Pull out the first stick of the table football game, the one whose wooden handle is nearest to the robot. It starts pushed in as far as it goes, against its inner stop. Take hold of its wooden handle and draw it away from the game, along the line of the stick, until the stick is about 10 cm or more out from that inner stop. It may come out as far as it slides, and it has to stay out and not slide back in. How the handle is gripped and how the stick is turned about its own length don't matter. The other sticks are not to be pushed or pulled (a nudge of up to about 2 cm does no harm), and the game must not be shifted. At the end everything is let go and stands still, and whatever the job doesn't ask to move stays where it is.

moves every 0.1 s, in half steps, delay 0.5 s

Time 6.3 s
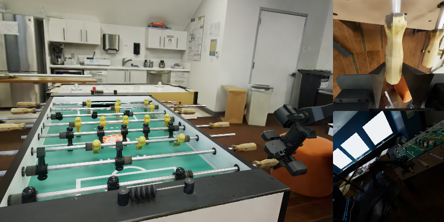C514 R609601446486589542469455584031

R530500511
R520500508
R520500508
R526500509
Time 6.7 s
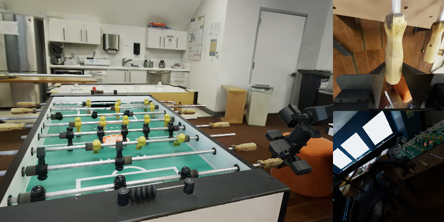C514 R614601447485589542469455584031

R530502511
R530502511
R528500512
R530500511
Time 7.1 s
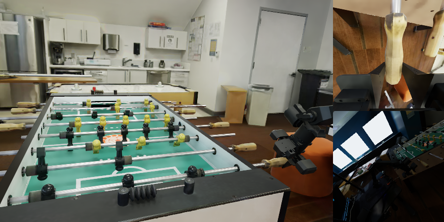C514 R619601449485589542469455584031

R527500511
R520500508
R517500507
R517502507
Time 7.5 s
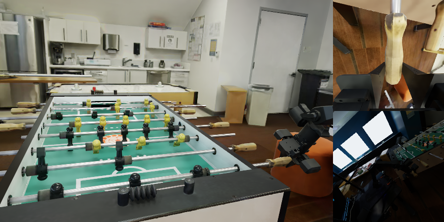C514 R624601451485589542469455584031

R516500506
R516502506
R515500507
R515498507
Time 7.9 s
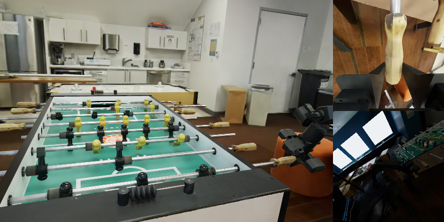C514 R629601453485589542469455584031

R513500505
R509500503
R509500503
R509500503
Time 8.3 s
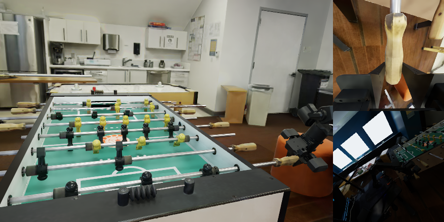C514 R632601454485589542469455584031

R511500505
R509502503
R509500503502500499500
R509502503
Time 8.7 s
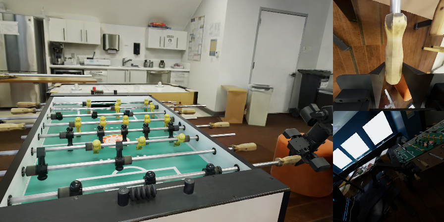C514 R635601455485589542469455584031

R508502504
R509500503
R509502503
R508500504
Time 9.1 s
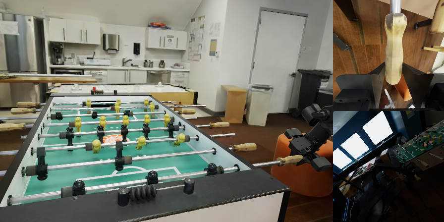C514 R636601456485589542469455584031

R507502503
hold
hold
hold
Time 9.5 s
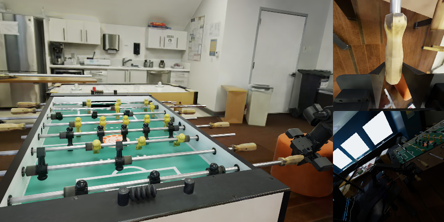C514 R638601456485589543469455584031

hold
hold
hold
hold
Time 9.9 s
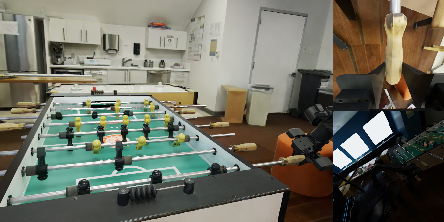C514 R639601457485589543469455584031

hold
R500500500500498500528
R499502498498498501528
R497500499500500500518
hold
R502504499
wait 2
R505480489500500500519
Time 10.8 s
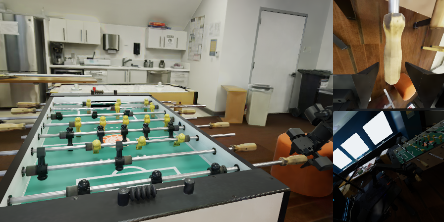C514 R639601457484589543469454583060

R507464478498500501519
R512432465500500500517
R518412456500500500506
R511442470
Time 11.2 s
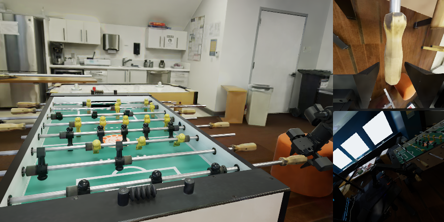C514 R639601457485589543469454583059

R503480491
hold
hold
hold
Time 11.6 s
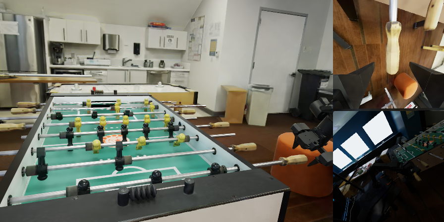C514 R641592452485589542470455584085

hold
hold
hold
hold
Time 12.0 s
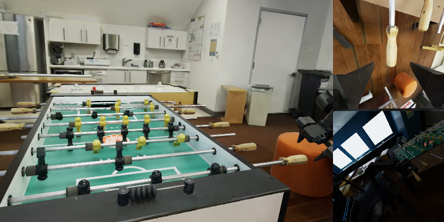C514 R642586450484589542469455584085

hold
hold
hold
hold
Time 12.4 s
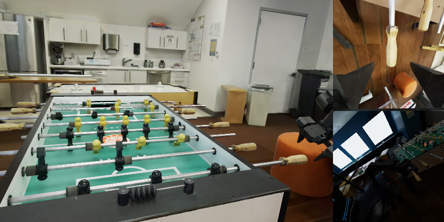C514 R642586450484589542469455584085

hold
hold
hold
hold
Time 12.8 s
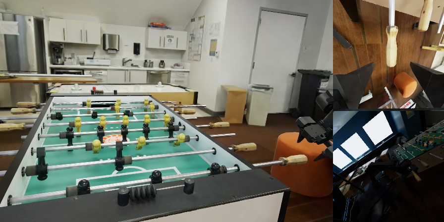C514 R642586450484589542469455584085

done
